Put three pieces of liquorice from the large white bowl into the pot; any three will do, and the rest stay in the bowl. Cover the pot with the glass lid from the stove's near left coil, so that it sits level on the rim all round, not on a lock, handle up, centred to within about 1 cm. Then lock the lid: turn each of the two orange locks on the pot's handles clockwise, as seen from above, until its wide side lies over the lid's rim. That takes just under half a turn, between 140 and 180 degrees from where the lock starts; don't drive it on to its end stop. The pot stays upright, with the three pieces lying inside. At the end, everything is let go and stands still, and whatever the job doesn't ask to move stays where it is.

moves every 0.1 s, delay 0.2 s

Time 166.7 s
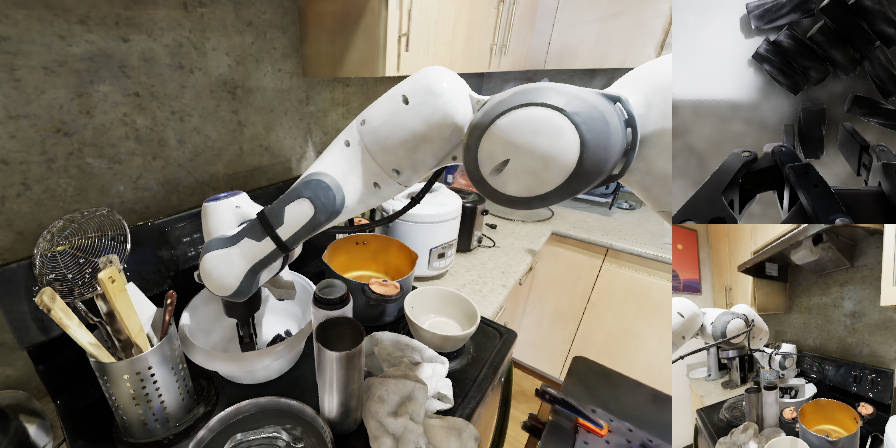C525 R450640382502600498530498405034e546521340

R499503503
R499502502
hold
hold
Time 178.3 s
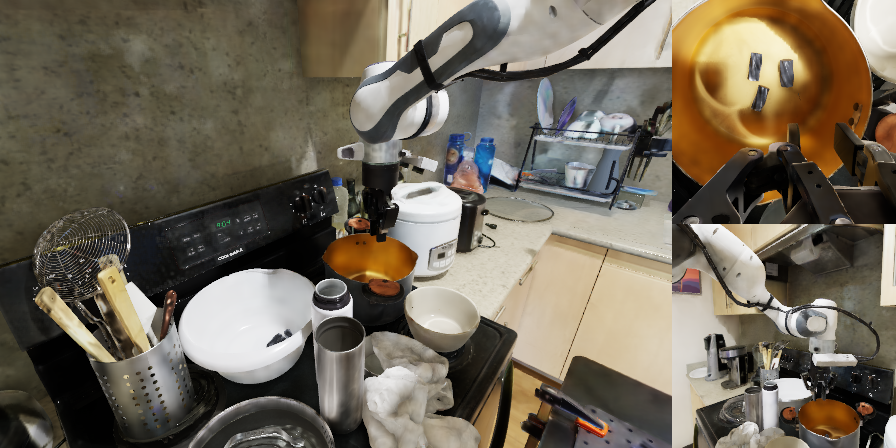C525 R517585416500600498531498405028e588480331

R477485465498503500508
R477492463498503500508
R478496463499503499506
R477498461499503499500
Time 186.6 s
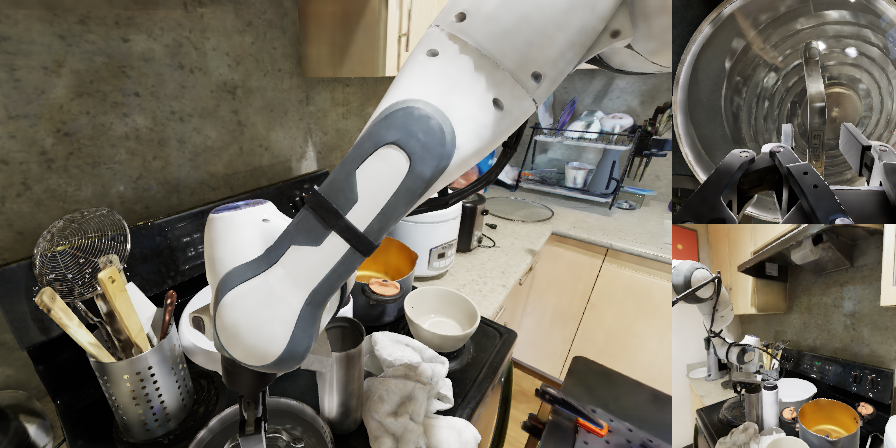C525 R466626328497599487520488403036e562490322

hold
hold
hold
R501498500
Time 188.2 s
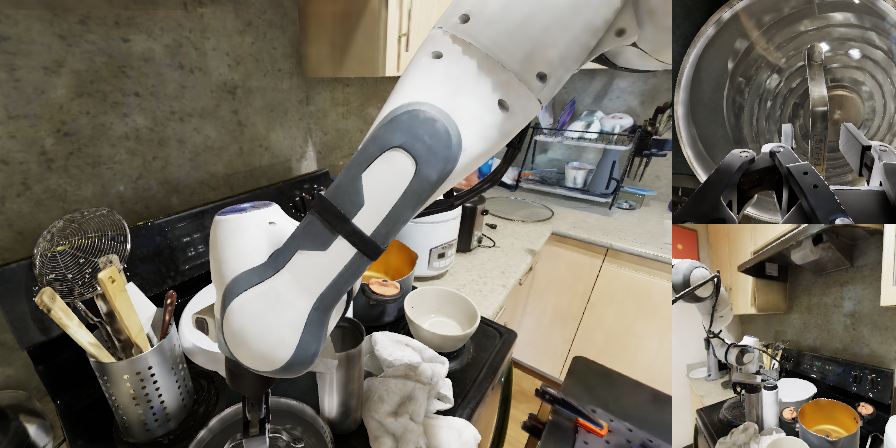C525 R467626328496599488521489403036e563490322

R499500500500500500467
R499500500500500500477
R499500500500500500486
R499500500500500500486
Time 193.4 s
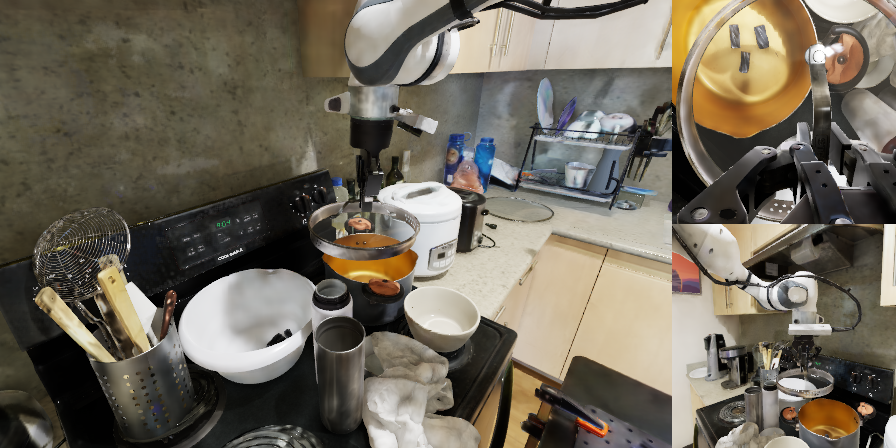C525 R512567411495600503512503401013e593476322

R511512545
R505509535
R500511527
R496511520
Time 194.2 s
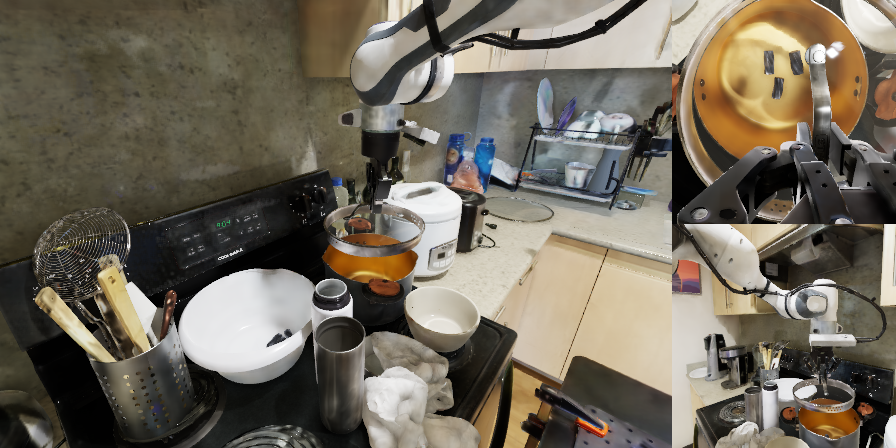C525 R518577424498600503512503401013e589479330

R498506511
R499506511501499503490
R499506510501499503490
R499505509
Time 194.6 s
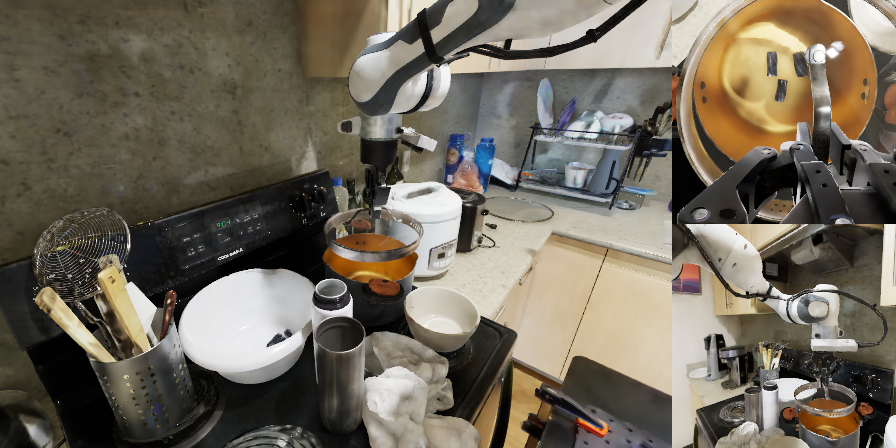C525 R517580425498600503513503401013e588480332

R499502509
R499499508
R498497508
R498496507
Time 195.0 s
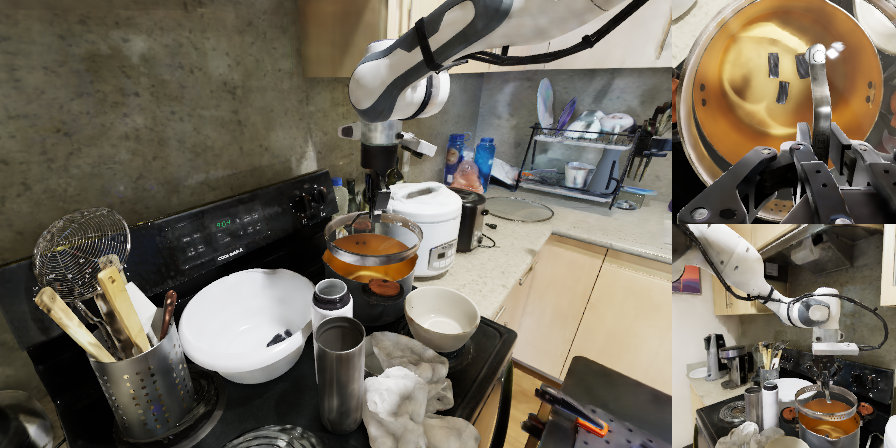C525 R518582426498600503513503401013e587481332

R498496507
R498496507
R499496506
R499497504
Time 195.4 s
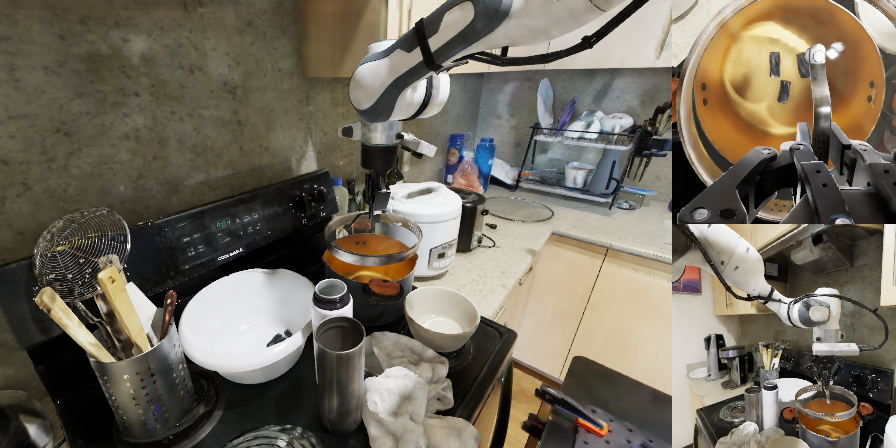C525 R518581427496600503513504401013e587481332

R498497502
R497497500
R497498499
R498498500
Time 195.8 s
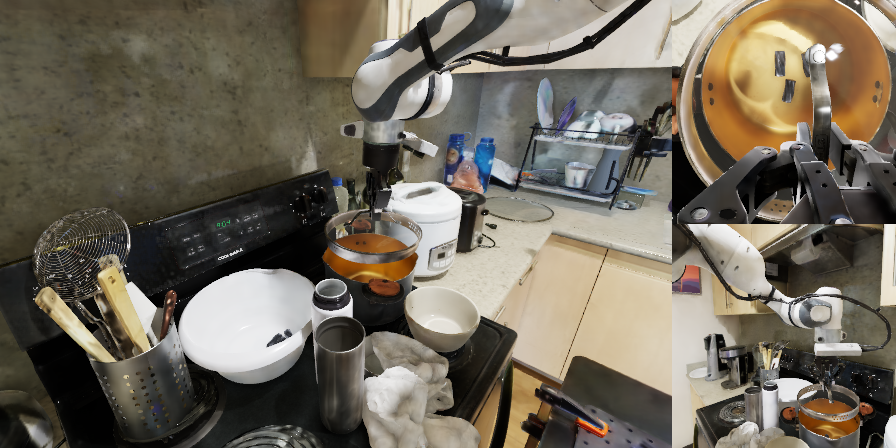C525 R518581427495600504513504401013e588481333

hold
hold
hold
hold
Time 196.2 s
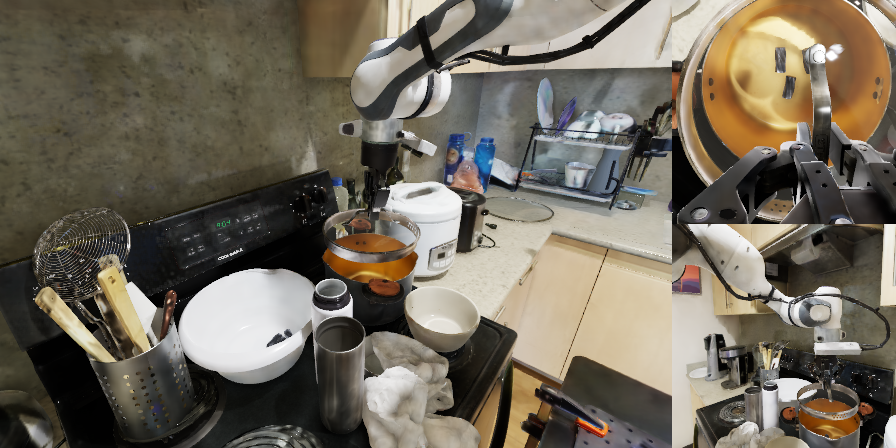C525 R517581428495600504513505401013e588481333

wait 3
R500503500
R500506500
R500508501
R500510501
R500512502
R499511503
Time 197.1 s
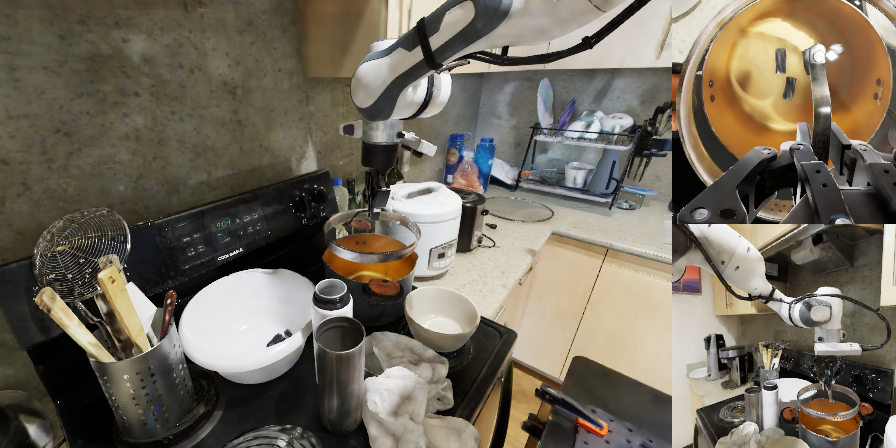C525 R517582427495600503513504401013e587481333

R499512503
R498512504
R498511504
R498512504
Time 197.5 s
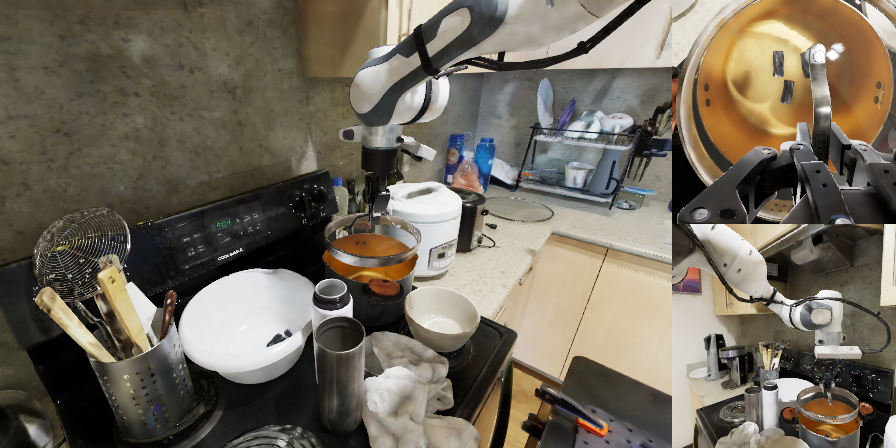C525 R517584428496600503513503401013e587482334

R499512503
R499511503
R499512502
R499513502
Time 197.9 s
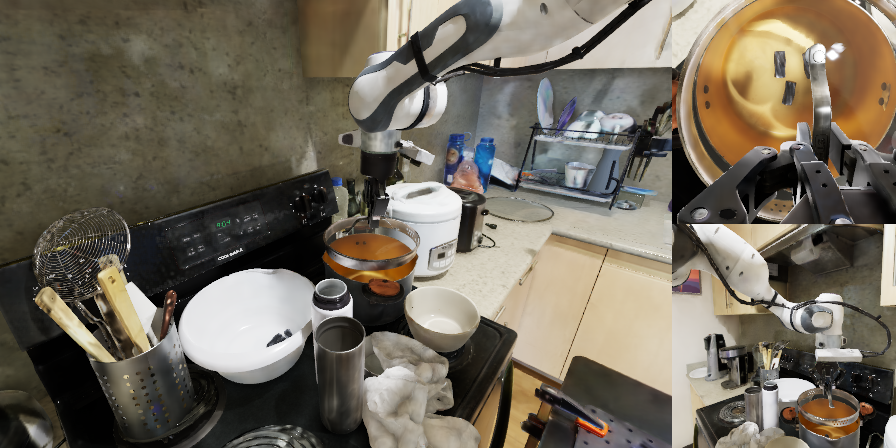C525 R517587428496600503513503401013e586483335

R499512501
R499513501
R500513501
R500512500
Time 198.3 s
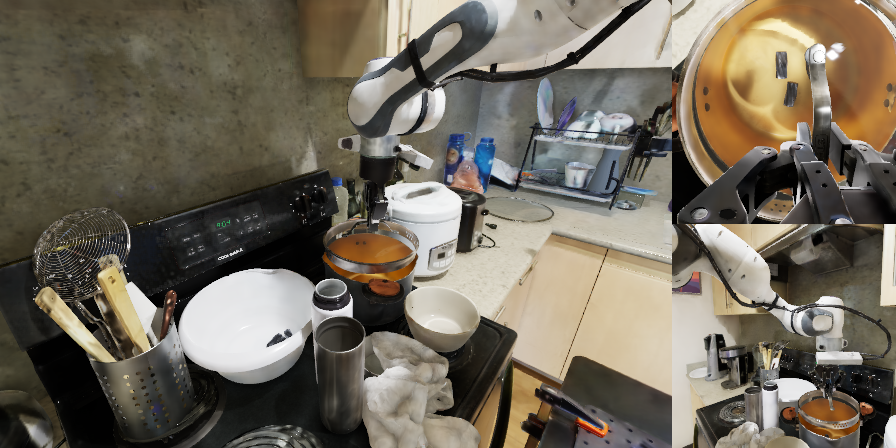C525 R517589429496600503513503401013e585483336

R500513500
R500513500
R500512500
R500513500
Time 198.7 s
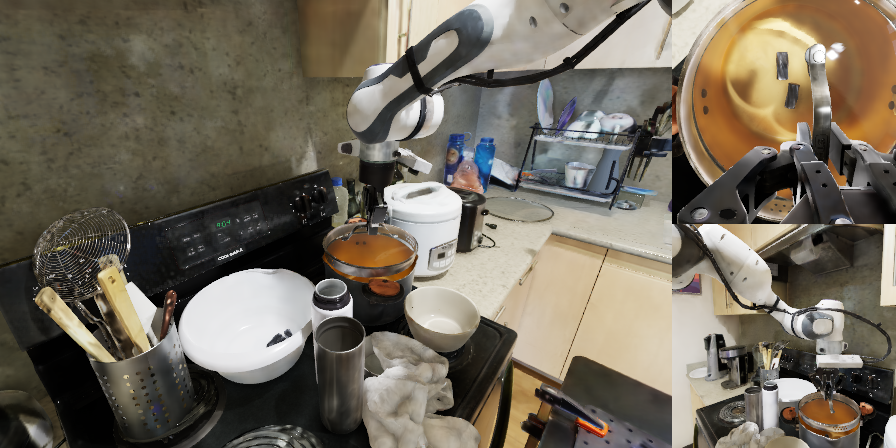C525 R517592429496600503513503401013e584484337

R500513500
R500512499
R500513499
R501513499
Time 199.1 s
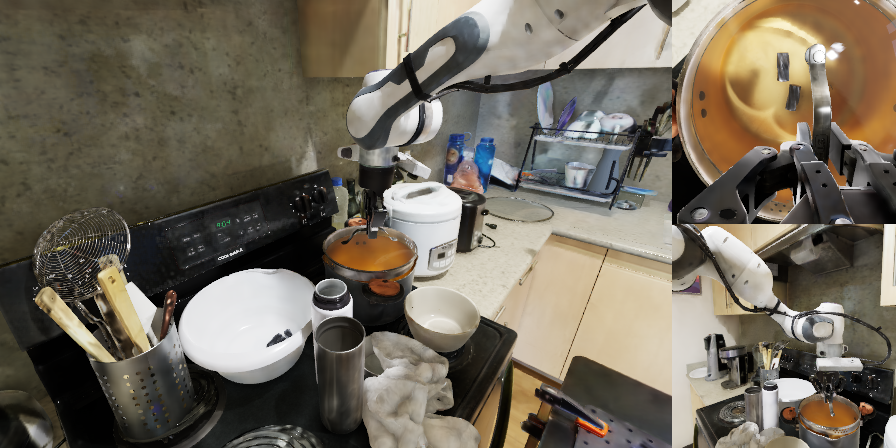C525 R516594429496600503513503401013e584485337

R501512499
R500513499
R500513499
R500512499
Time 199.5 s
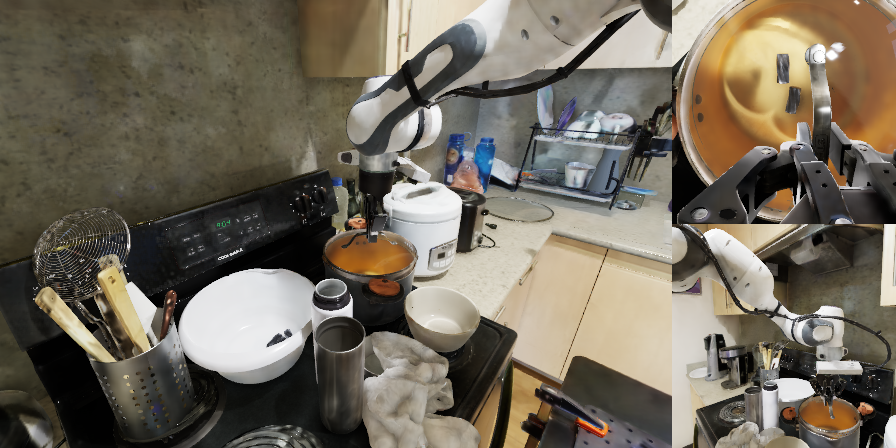C525 R517597429496600503512503401013e583485338

R500509499
R499507499
R499506499
R499506499
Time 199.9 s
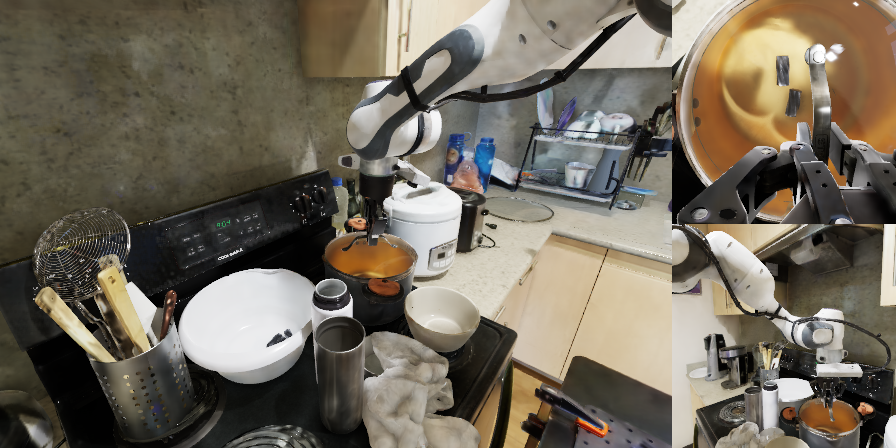C525 R517598429496600503513503401013e583485338

R499506499
R499506499
R499506499
R499504499
R499503498
R499503499
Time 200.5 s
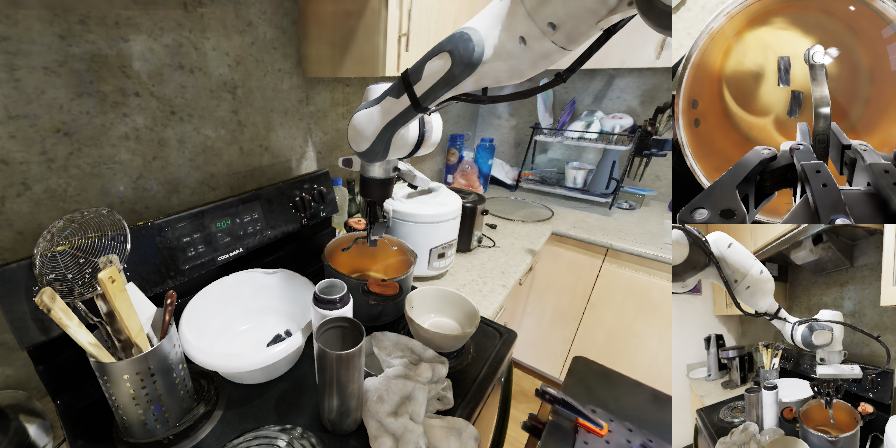C525 R517599429495600503513504401013e583485338

R499503499
R499503499
R500503499
R500503499
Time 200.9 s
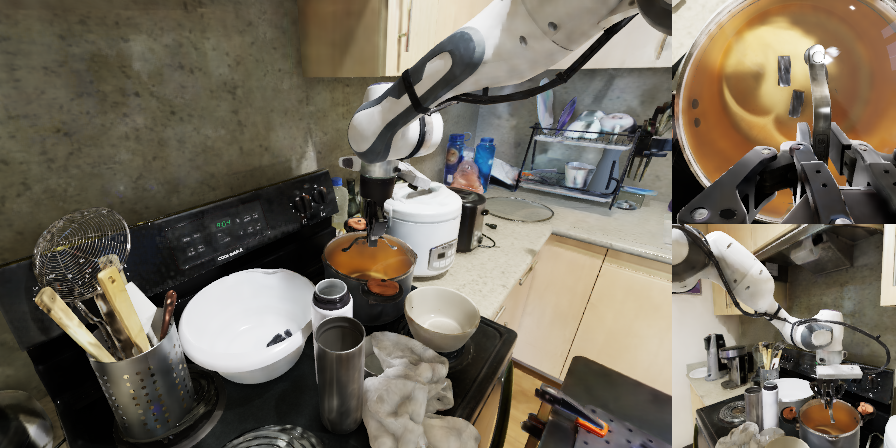C525 R517599429495600504513504401013e583485338

R500503499500500500514
R500503499500500500514
R500503499500500500514
R503503498499500499507
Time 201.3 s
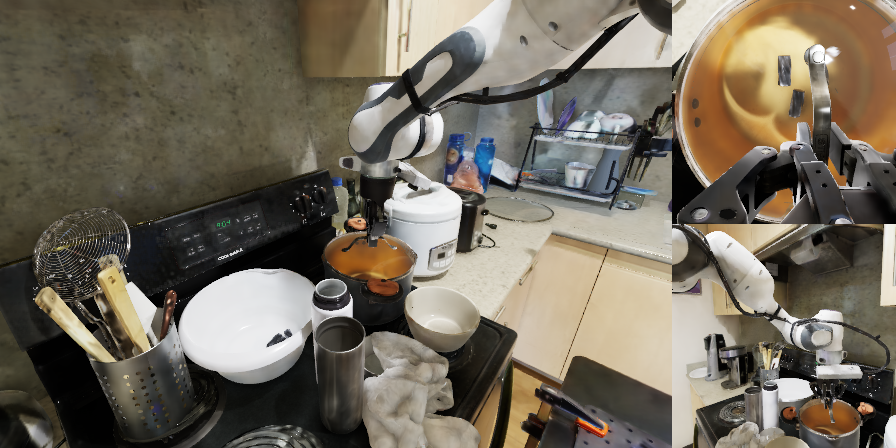C525 R516599429494600504513505401021e583485338

R504502499
R504501499
R504501500
R503501500
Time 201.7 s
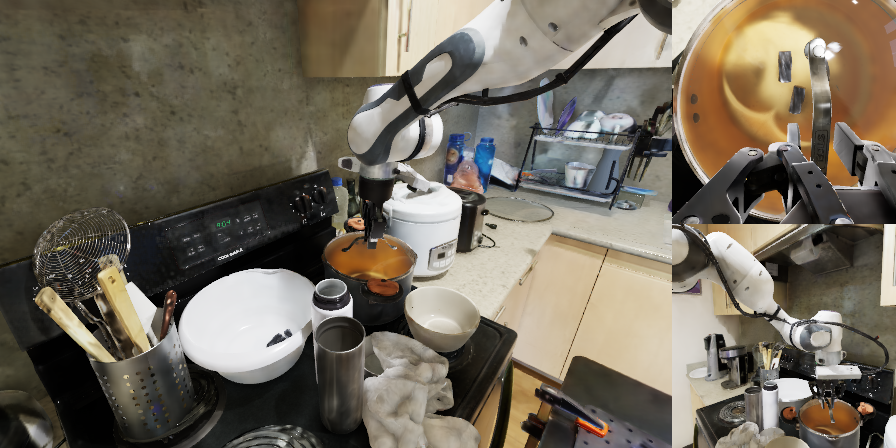C525 R516600429494600504513505401027e583485338

R502500499
hold
hold
R502480497499502500500
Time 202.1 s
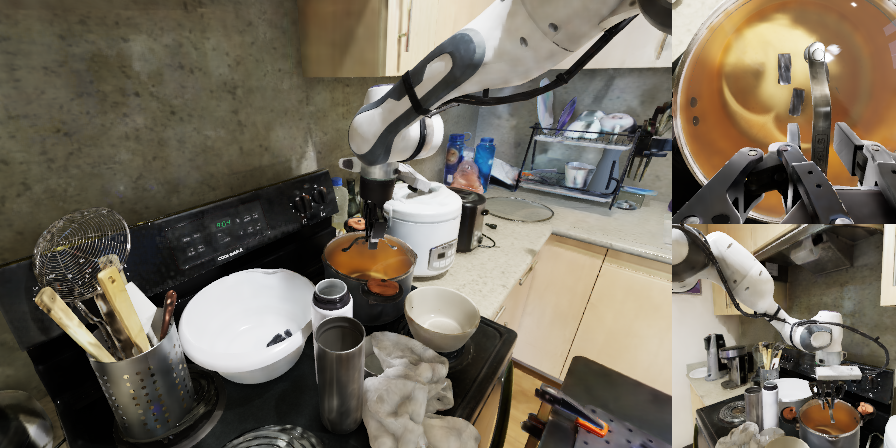C525 R516600429494600504513504401027e583485338

R503460494499504500500
R504456480499508501506
R505459467498511502506
R505470460498512502500
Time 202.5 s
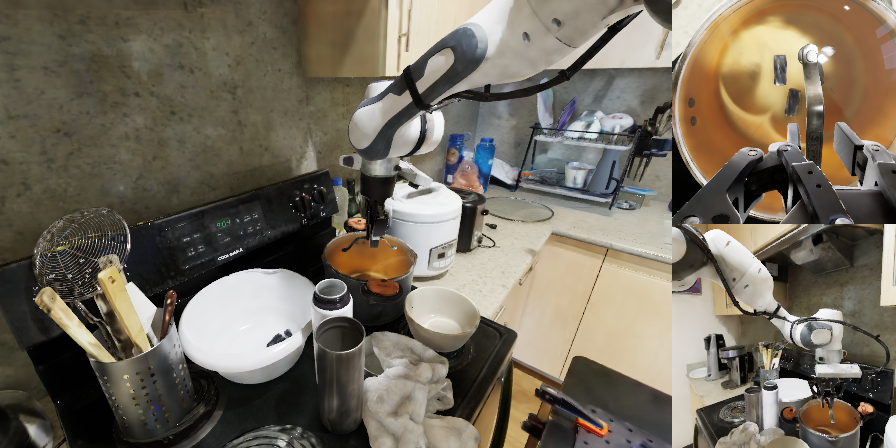C525 R517593427494600502511503401032e586483335

R506484450497513502500
R506493445497514502500
R506497445497514502500
R506499445497515502500
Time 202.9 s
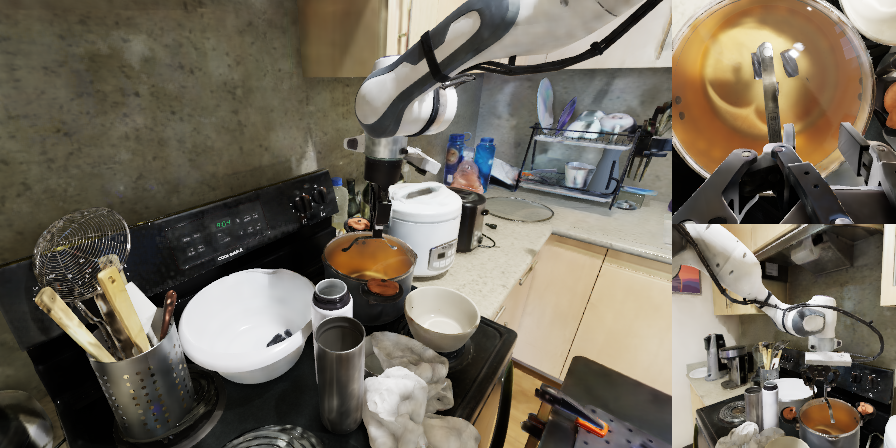C525 R519588415494600499500499400034e590478328

R505500448498515502500
R504501452499514503500
R503500464500511502500
R502506475501509502500
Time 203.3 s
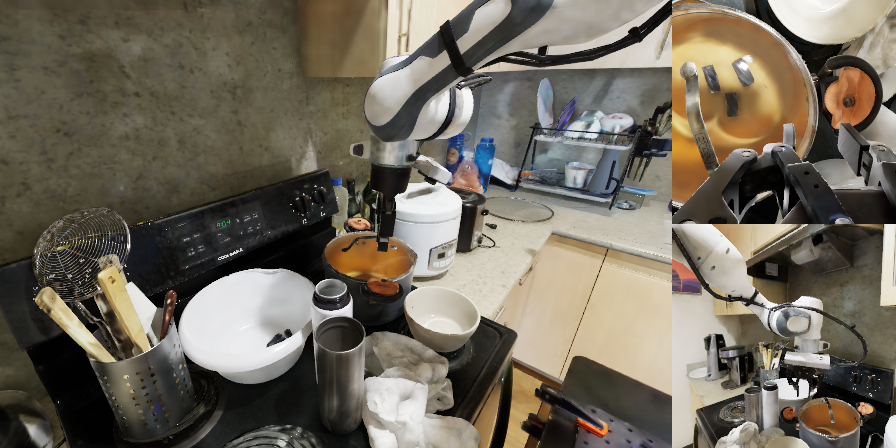C525 R520589403493600496490495401034e594475322

R501511485501507502500
R499514490502506502500
R498515492502505502500
R497513494502505502500
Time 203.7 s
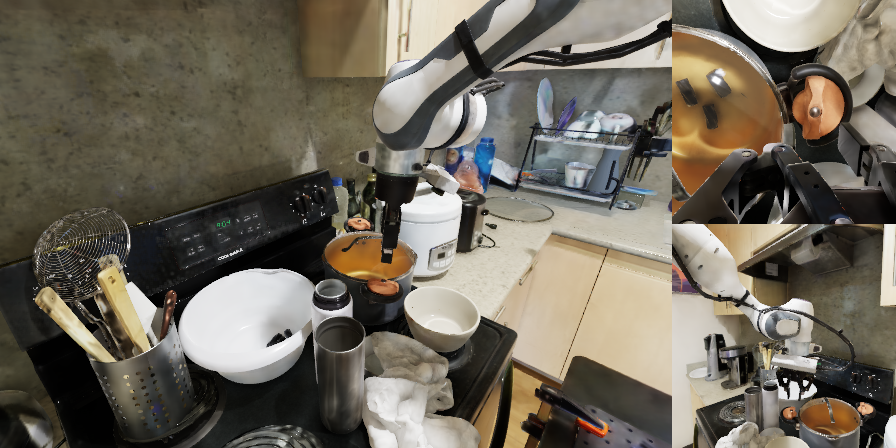C525 R521591397492600495486494401034e597474319

R496511494501505502500
R495509496501504501500
R495509496501504501500
R494510497501504501500
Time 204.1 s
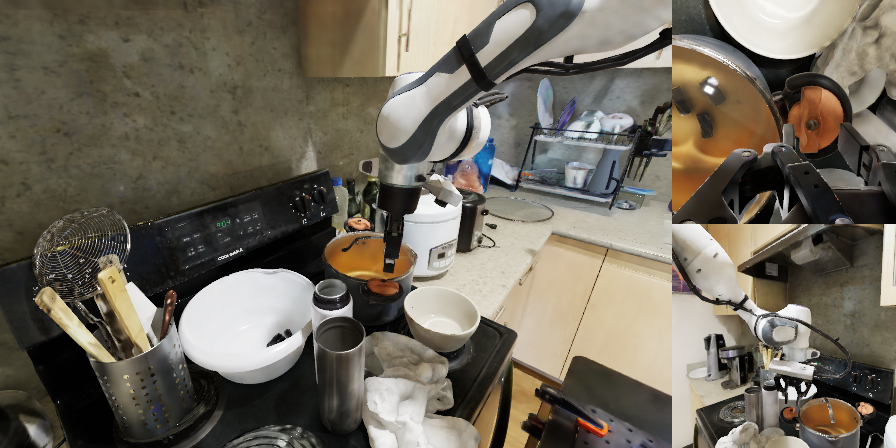C525 R522595396492600495484494401034e597474319

R494508498502504501500
R493506499502504501500
R493503499502504501500
R494502499502503501500
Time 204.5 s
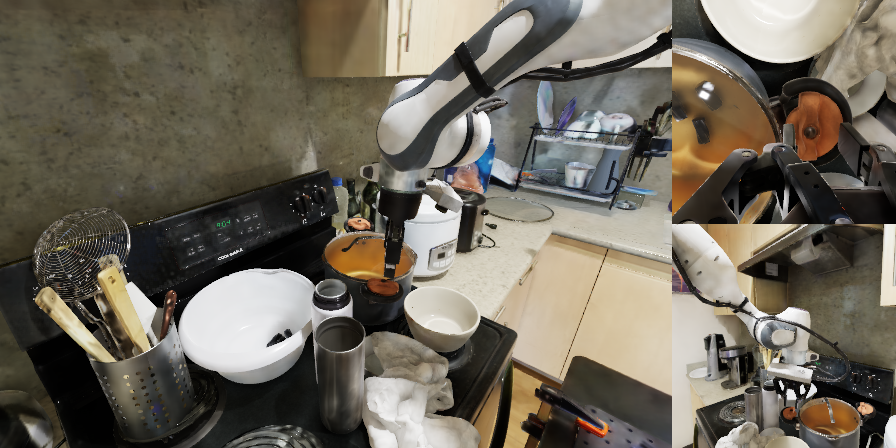C525 R522597395492600495483494402034e596474320

R494501500502503501500
R494501500501503501500
R495501499
R497500499
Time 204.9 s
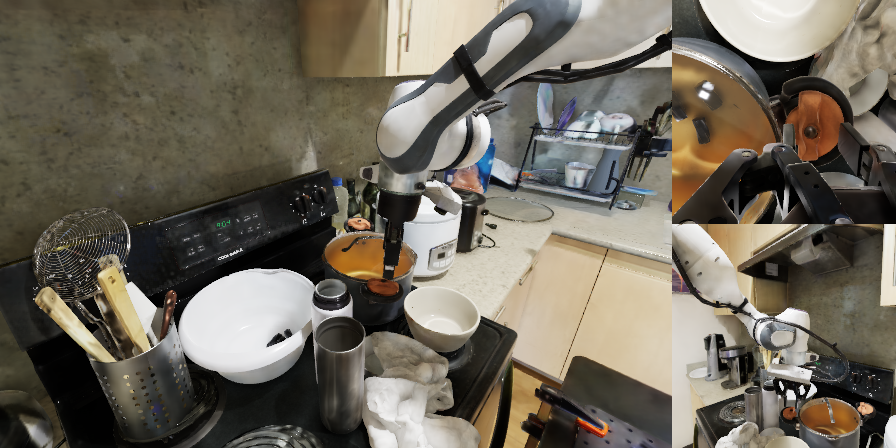C525 R521597395491600496482495402034e596474320

hold
hold
hold
hold
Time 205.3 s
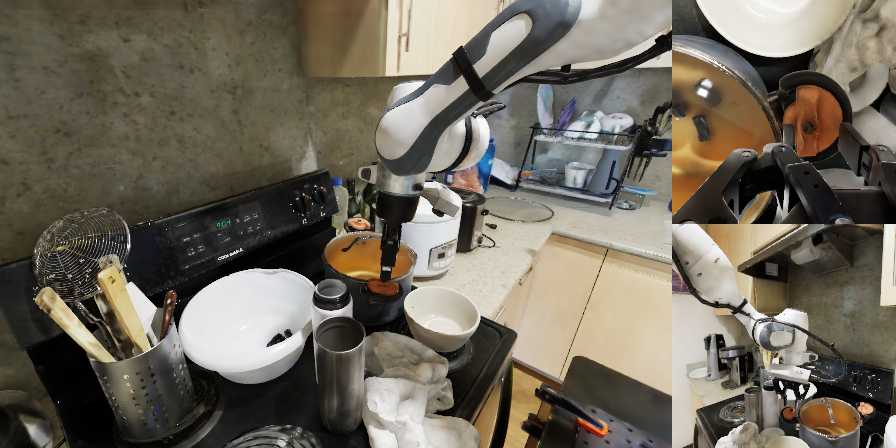C525 R521598395491600497480495402034e595475320

R499506501
R497510502
R497513502
R496513502
R497512501
R497510501
